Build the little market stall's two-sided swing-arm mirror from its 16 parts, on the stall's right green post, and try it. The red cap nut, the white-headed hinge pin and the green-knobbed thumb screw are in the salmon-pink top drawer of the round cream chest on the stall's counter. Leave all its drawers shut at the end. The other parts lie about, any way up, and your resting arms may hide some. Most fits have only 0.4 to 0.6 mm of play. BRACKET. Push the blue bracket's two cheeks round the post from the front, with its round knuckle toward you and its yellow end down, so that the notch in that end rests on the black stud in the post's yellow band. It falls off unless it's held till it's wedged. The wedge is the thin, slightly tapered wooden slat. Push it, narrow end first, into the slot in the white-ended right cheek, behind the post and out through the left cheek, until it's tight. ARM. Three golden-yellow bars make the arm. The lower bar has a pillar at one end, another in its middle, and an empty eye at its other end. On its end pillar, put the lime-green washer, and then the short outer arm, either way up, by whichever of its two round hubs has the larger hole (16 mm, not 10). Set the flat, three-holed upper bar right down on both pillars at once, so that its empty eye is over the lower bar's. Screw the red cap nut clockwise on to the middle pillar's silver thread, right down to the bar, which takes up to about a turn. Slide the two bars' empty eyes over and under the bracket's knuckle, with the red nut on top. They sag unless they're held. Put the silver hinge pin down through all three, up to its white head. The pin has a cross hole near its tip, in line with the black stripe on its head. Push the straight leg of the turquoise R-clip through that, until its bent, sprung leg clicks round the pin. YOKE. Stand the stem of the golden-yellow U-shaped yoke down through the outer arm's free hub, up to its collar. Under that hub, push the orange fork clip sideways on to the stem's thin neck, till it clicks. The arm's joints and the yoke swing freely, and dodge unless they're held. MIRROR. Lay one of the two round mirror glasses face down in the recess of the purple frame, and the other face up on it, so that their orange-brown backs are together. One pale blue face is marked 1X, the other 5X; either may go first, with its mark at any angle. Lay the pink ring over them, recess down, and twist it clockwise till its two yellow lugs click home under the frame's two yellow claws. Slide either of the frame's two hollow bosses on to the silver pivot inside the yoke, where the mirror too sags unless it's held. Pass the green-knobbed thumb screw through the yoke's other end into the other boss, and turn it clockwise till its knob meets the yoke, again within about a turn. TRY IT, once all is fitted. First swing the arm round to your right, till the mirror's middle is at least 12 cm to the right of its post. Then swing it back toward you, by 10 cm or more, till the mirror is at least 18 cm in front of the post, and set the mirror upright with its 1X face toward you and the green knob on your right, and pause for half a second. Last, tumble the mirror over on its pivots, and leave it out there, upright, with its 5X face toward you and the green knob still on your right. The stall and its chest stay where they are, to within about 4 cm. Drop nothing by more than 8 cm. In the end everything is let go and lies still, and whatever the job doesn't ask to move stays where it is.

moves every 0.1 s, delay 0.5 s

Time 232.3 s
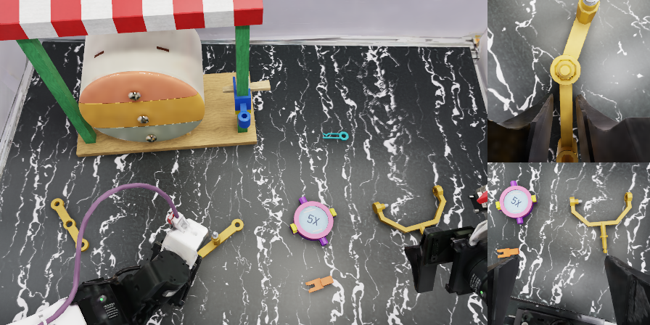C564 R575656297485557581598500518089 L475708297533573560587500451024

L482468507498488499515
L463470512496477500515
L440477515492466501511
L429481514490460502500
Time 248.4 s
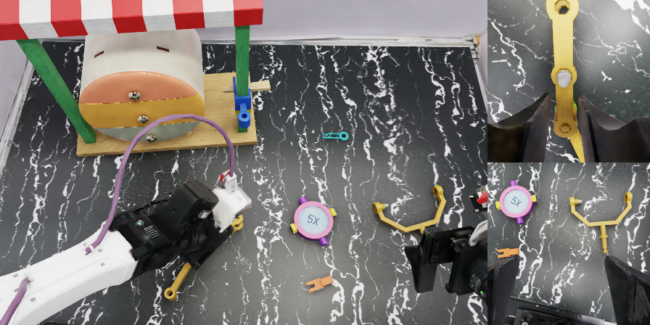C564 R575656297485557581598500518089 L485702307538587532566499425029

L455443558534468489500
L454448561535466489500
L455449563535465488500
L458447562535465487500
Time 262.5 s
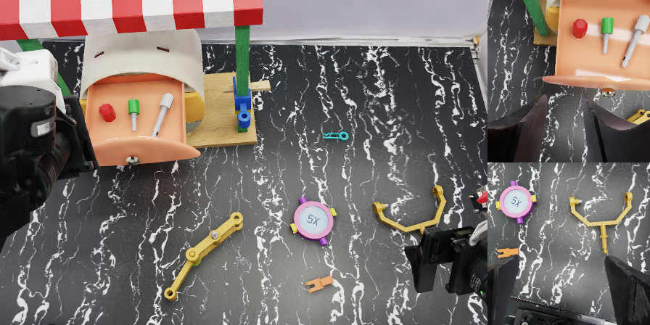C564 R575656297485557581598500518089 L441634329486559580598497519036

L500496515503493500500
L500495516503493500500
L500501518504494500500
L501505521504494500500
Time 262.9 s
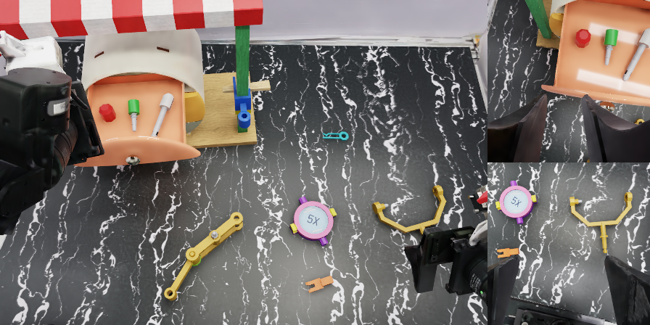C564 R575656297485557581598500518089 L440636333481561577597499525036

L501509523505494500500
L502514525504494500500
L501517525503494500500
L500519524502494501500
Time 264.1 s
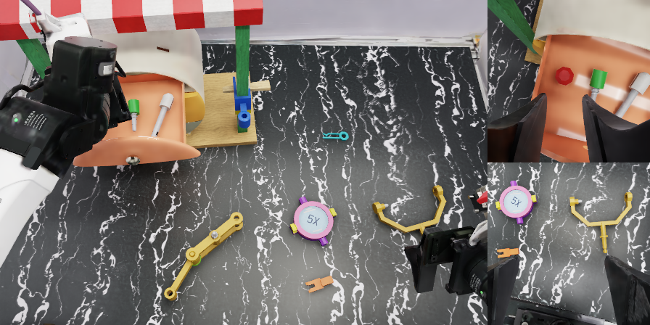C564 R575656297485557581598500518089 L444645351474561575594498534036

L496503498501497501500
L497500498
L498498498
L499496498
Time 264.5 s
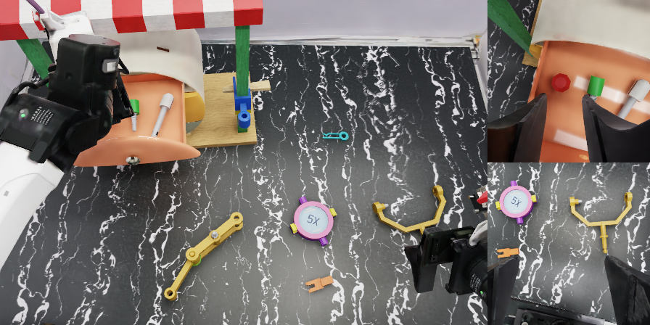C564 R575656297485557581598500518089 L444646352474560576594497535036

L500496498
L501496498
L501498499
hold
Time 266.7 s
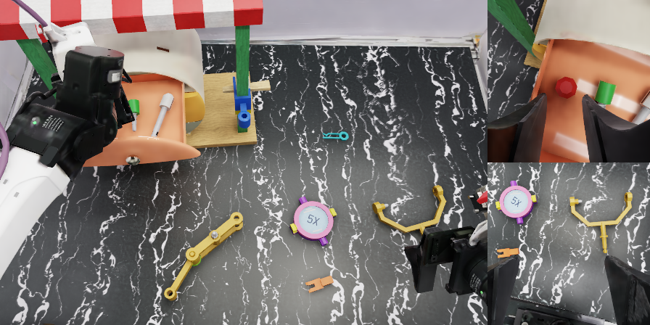C564 R575656297485557581598500518089 L442651354470558576592498539036

L499515508497501500500
L499514508497501500500
L499512507497502500500
L500509505
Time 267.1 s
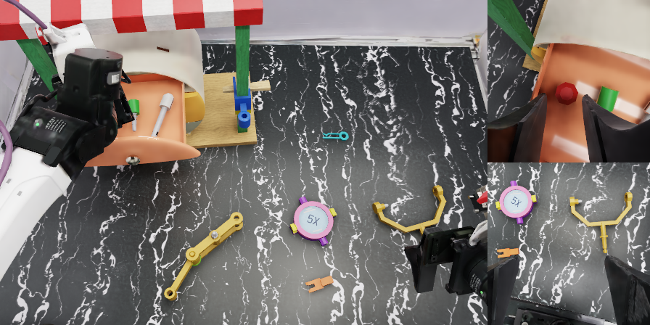C564 R575656297485557581598500518089 L442653355470557576592497539036

L500508504
L500508503498502501500
L500508503498502501500
L500507502
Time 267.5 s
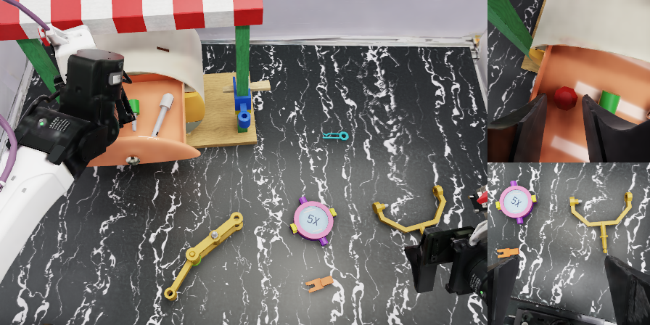C564 R575656297485557581598500518089 L441655356470558576592497539036

L500506502
L500503501
hold
hold
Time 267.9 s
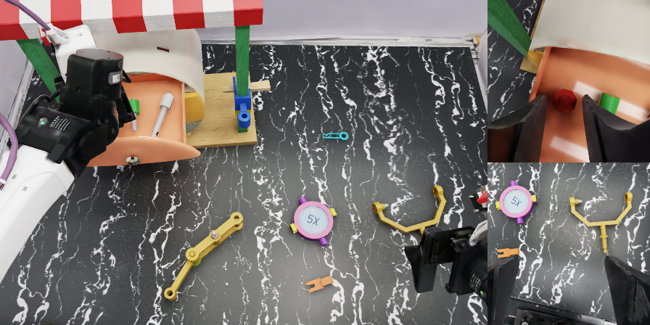C564 R575656297485557581598500518089 L441656357470558576592497538036

hold
L500500500500499500464
L500500500500499500464
L500500500500499500477
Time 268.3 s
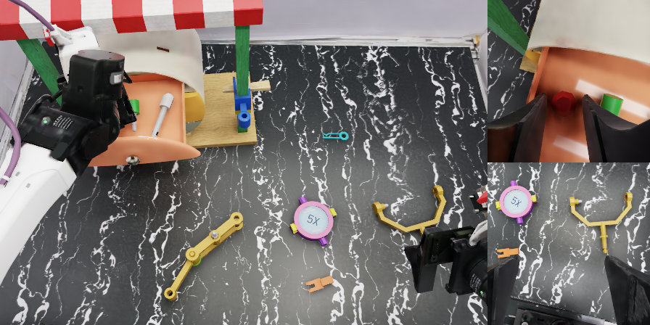C564 R575656297485557581598500518089 L441657357471559575593498537036

L500499500500499500477
L500499499500500500477
hold
hold
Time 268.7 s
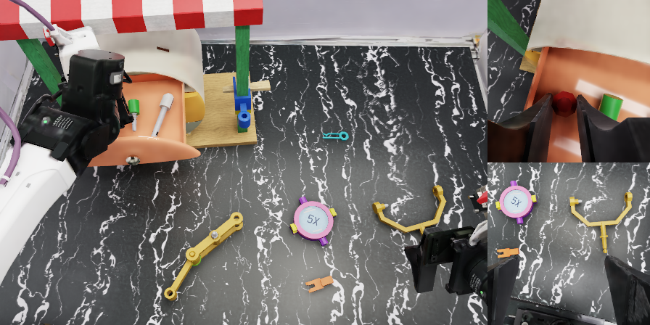C564 R575656297485557581598500518089 L441657357471559575593498537024

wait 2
L502496498
L503493496
L504490495
L503488494
L503485493
L504482493
L505479493
L504477493
L504476493503499499490
L503476493503499499490
L504475493503499499490
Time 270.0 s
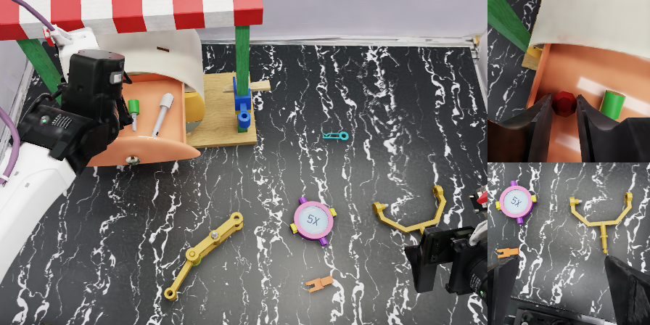C564 R575656297485557581598500518089 L441657356470561574593500537024

L504475492503499499490
L502474494503499500490
L500475495503499500490
L499474497503499500490
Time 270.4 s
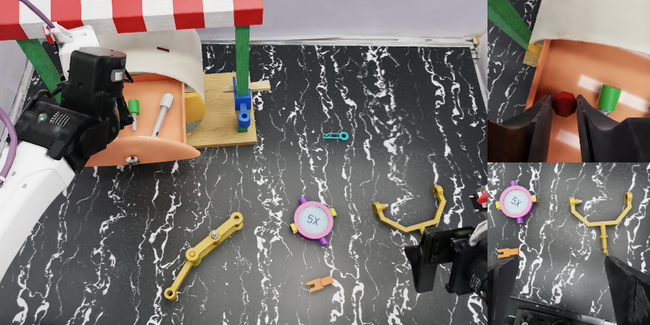C564 R575656297485557581598500518089 L442655354471561573593500537024

L499475497
L498476500
L497478502
L497480504
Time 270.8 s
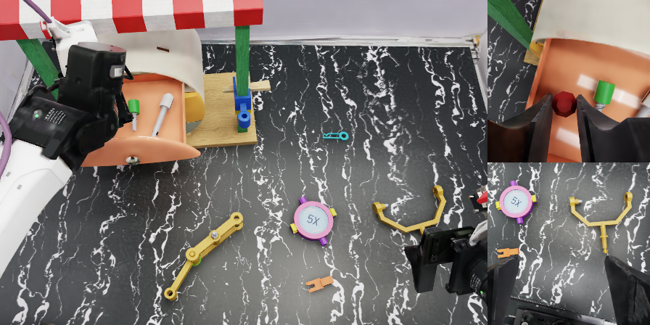C564 R575656297485557581598500518089 L443651353471561574593500537024

L497481505
L498477502500502500490
L498473499500504500490
L510474480500511500490
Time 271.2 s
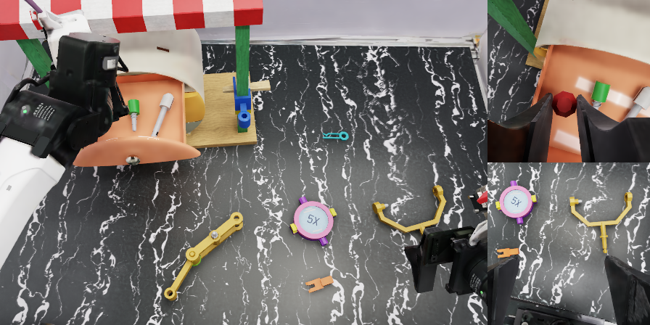C564 R575656297485557581598500518089 L443645354471560575593498537024

L523478464500518500490
L534482444499525501490
L541481432500529500490
L544484426500532500490
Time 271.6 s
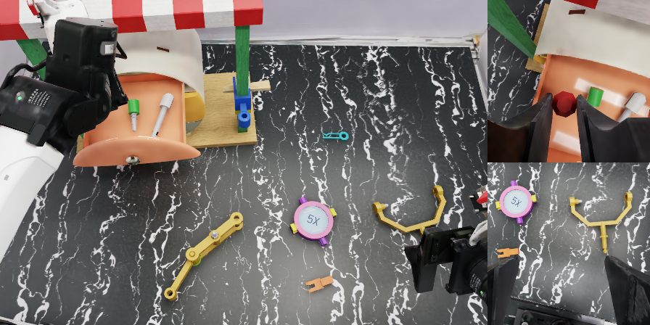C564 R575656297485557581598500518089 L443641356471559575593498537024

L544491427499533501490
L545521442497531502490
L545546458497528503490
L544567474497524502490
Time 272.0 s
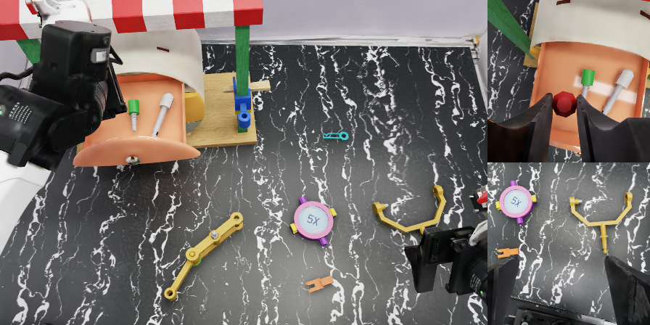C564 R575656297485557581598500518089 L450634344485559580598498520024

L547568486500523500490
L550560492504522496490
L552553495507522493490
L554550495508523492490
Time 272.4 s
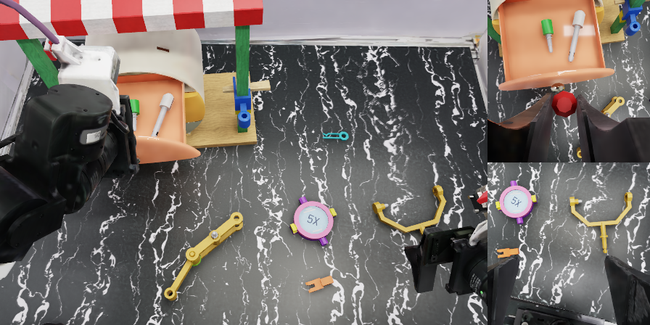C564 R575656297485557581598500518089 L461634325507558581600497493024

L556549495509523491490
L552542497508521491490
L548537499508518491490
L536521503507513492490
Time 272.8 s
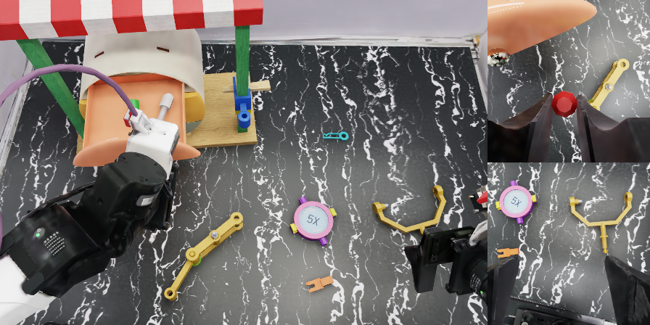C564 R575656297485557581598500518089 L473664316521566572595503470024

L526509504507509492490
L519499504506506492490
L515498503505504493490
L512502501503504495490
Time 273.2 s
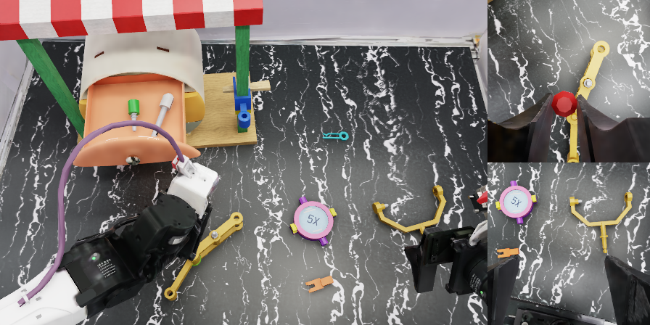C564 R575656297485557581598500518089 L484684312535565567588502452024

L510504499502504497490
L508503499502504497490
L508500498502503498490
L507498498502503498490
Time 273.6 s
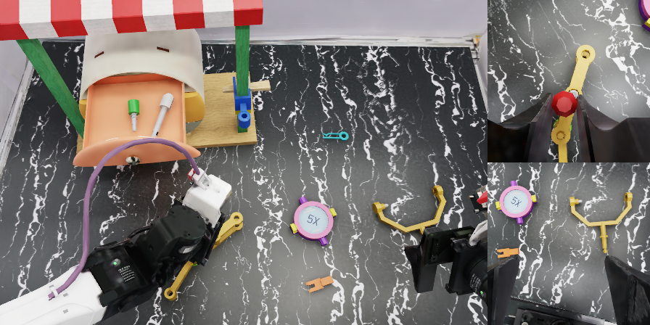C564 R575656297485557581598500518089 L488688313541561568586500449024

L507498498502503498490
L506497499501503498490
L506498499501503498490
L505498498501503499490
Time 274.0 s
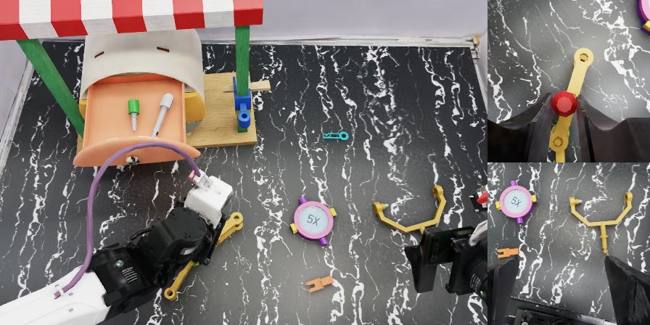C564 R575656297485557581598500518089 L488690314542560568586500448024

L504499498
L503500498
hold
hold
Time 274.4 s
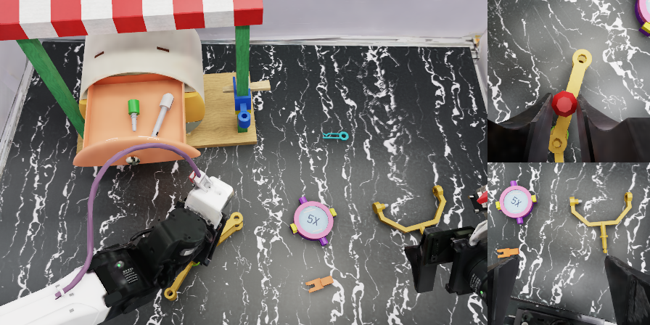C564 R575656297485557581598500518089 L489690314543559569585499448024

hold
hold
L498502500
L497503500499499500490
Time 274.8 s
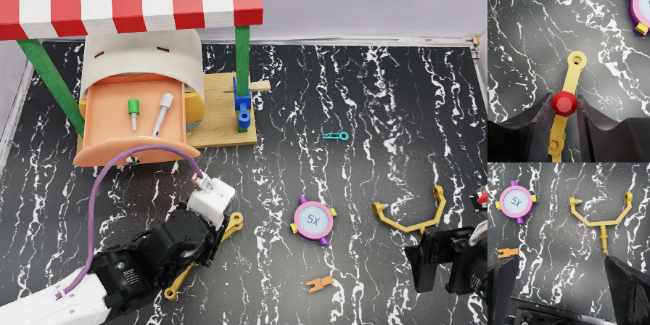C564 R575656297485557581598500518089 L490689313545558568584499446024

L497504500
L497504501
L498505501
L498505501
L499506502
L499507503
L500508503
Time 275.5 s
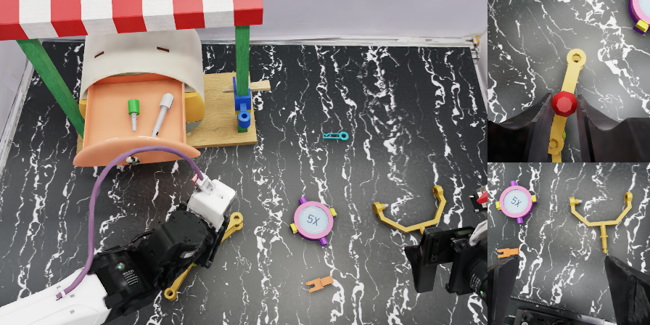C564 R575656297485557581598500518089 L490690313545559567584499445024

L500509502
L500507502
L499505502
L498504501
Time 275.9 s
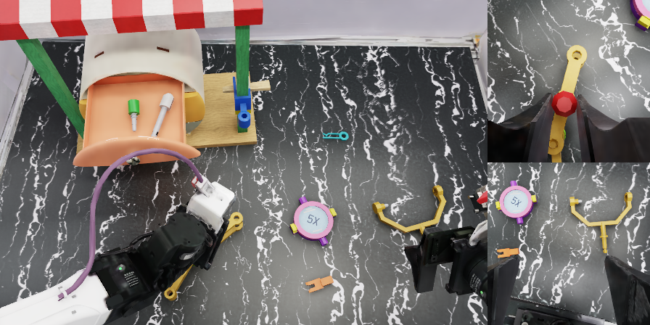C564 R575656297485557581598500518089 L490692312545559567584499445024

L498502501
L498501501
L498501501
L498501501
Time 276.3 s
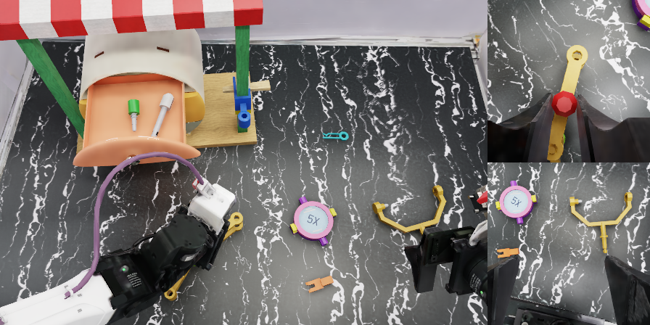C564 R575656297485557581598500518089 L490695313545559568584499445024

hold
L500501500500499500514
L500502499500500500514
L500502499500500500513
hold
L501495500
L501490500
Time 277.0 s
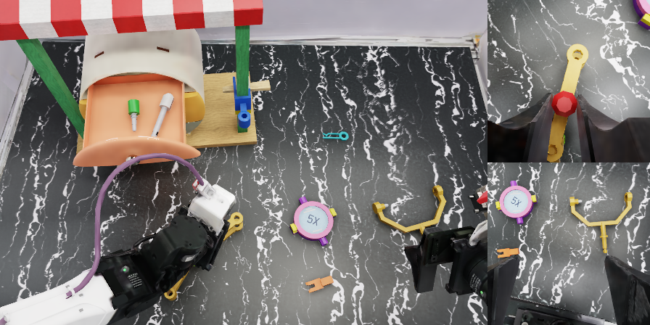C564 R575656297485557581598500518089 L490695313545558568584499445025

L501480500
L500471501
L499457503501498499500
L498446506502497498500
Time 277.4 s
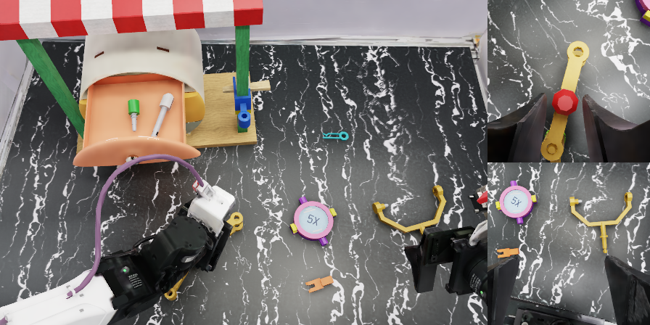C564 R575656297485557581598500518089 L490696312545559567584499445037

L487432507501493499500
L475424508501489500500
L463414510500485501500
L456412510500483502500
L452415507498482504500
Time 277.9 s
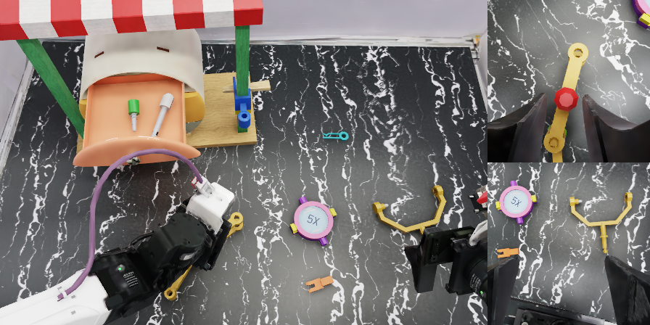C564 R575656297485557581598500518089 L490688313545558568584499445037

L450419505497482505500
L449422504496482505500
L450425504495482506500
L449458519495479506500
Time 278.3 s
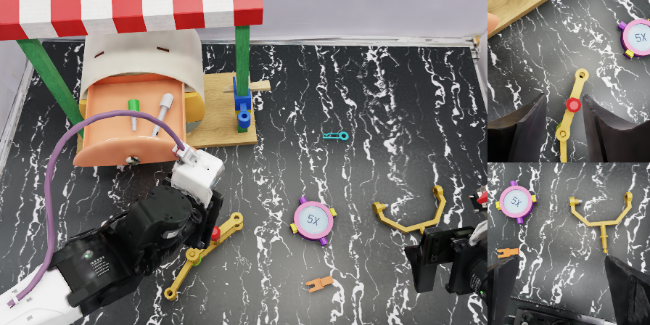C564 R575656297485557581598500518089 L485662317541553574589496454037

L448488532495476505500
L457516529494480505500
L472519522495486504500
L486513513499492502500
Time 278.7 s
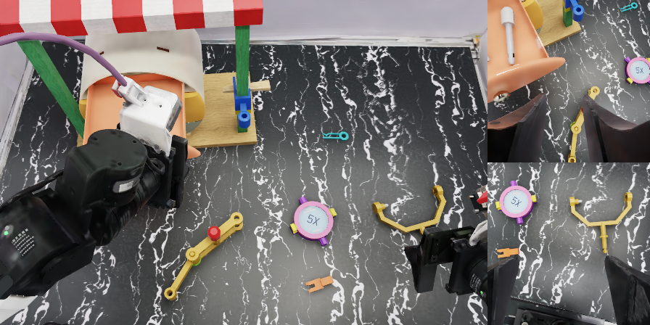C564 R575656297485557581598500518089 L475632323529551581595495469037

L489510511501493501500
L489509514502492500500
L488507517503491500500
L488507518503492500500
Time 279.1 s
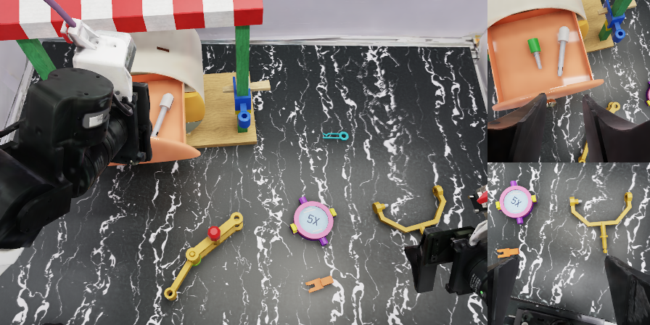C564 R575656297485557581598500518089 L463630333511555583599498488037

L489507518503492500500
L489507517502492500500
L490505516503492500500
L490505515503493500500
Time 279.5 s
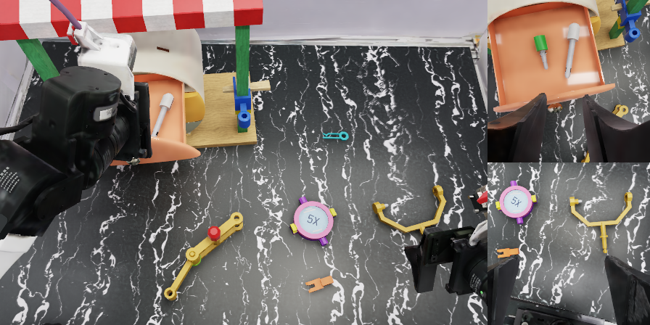C564 R575656297485557581598500518089 L462635336507556582600499492037

L489506514503493500500
L489505514502493500500
L489505515502493500500
L490506515502493500500
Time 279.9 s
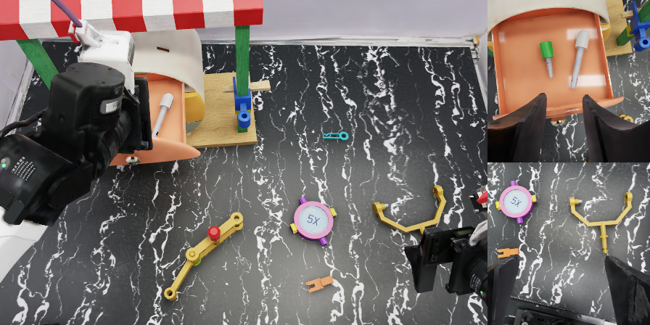C564 R575656297485557581598500518089 L460638340504556583600499496037

L490507514502492500500
L490506513502493500500
L489505513503493500500
L488505513503493500500
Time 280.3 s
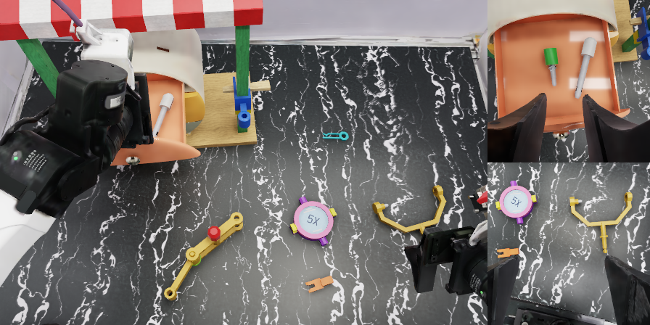C564 R575656297485557581598500518089 L459641344500555583600499501037

L489505513503493500500
L490505513502493500500
L490505513502493500500
L489506512502493500500
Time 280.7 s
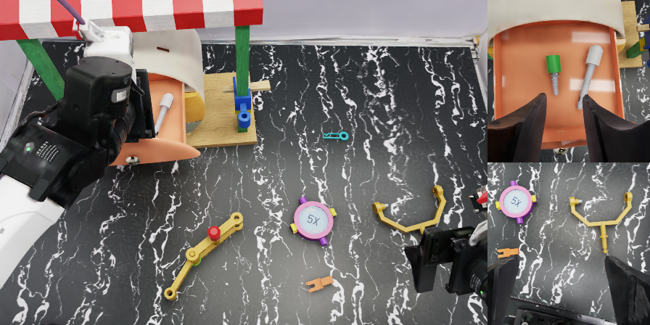C564 R575656297485557581598500518089 L458644348497555583600499504037

L488506512502493500500
L490503509502494501500
L492500507502495501500
L493498504502496501500
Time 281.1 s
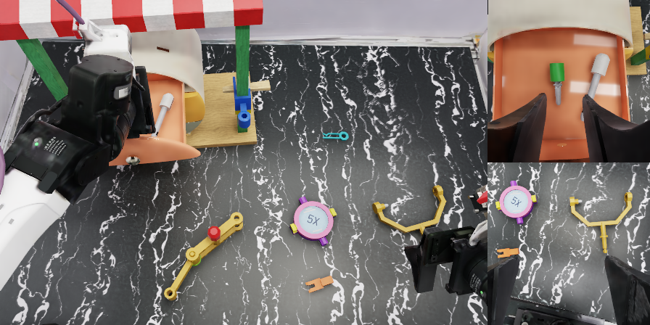C564 R575656297485557581598500518089 L457647351494555583600498508037

L493497502501496501500
L493498501501496501500
L493498501501496501500
L494498501501497500500
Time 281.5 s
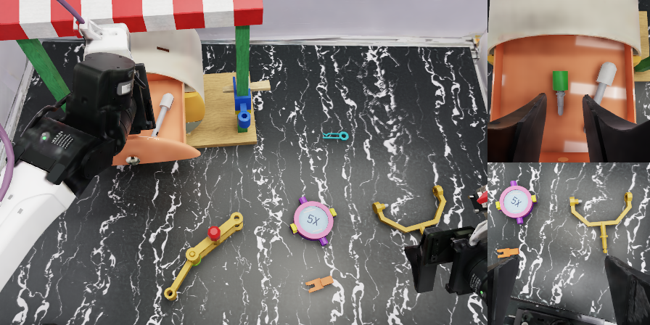C564 R575656297485557581598500518089 L455649354492554583599498511037

L496498501
L497499500
hold
hold
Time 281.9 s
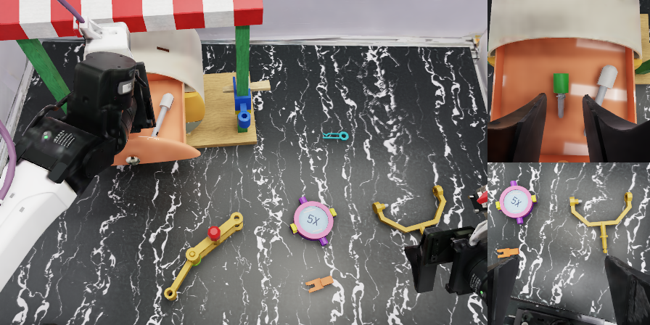C564 R575656297485557581598500518089 L455649354491554584599498512037

hold
L501502501
L500506502500502500500
L500509504
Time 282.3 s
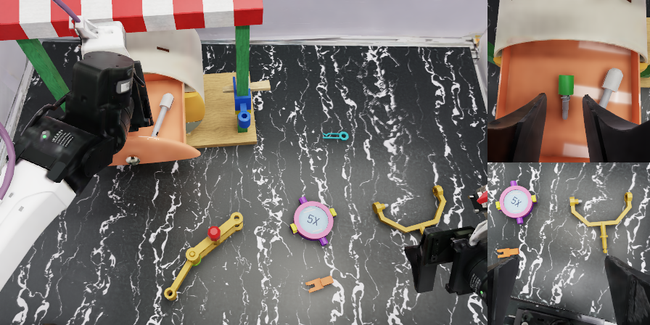C564 R575656297485557581598500518089 L454649354489554584599498514037

L500511505499503500500
L502509505500504500500
L504509506500505500500
L504509505499505501500
L504509505499505501500
L504510505499506501500
